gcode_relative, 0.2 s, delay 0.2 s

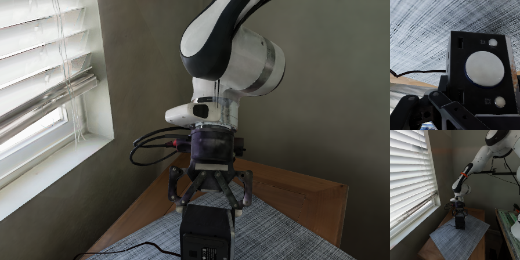R 393 -88 86, -18 66 -73, -96 -27 0, 75. Camera 255 336 513, 31 -82 -48, -94 -35 0

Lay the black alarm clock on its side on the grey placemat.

G91 G1 X0.0 Y0.0 Z0.0 A-0.1 B-0.1 C0.3 S34.6
